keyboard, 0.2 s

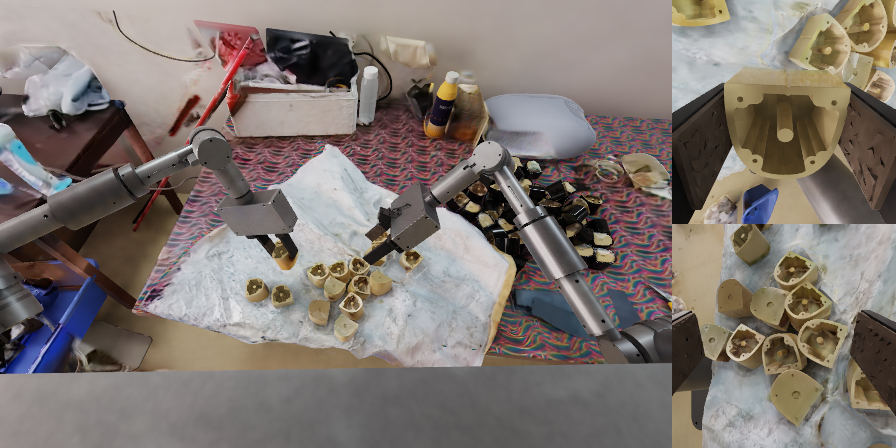R 84 611 381, -66 73 -20, 14 37 92, 78. L -119 640 384, 37 90 -21, 88 -41 -22, 46. Base. Camera 758, 0 81 59, 100 0 0

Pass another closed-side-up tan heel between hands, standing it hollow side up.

R> d8 f3 s1 k2 e1 l5 L> a4 f10 s1 e2 j8 x46
